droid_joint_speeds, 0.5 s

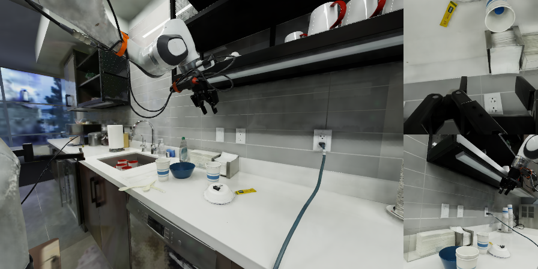R joints 5 -19 -9 -121 -5 136 3, 590 -57 406, 55 -5 -83, 7 100 -1, 60. Camera 111 -438 359, 74 67 -9, 67 -74 0

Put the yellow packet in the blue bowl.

[-0.02, 0.24, -0.05, 0.09, 0.04, -0.02, 0.07, 0.31]
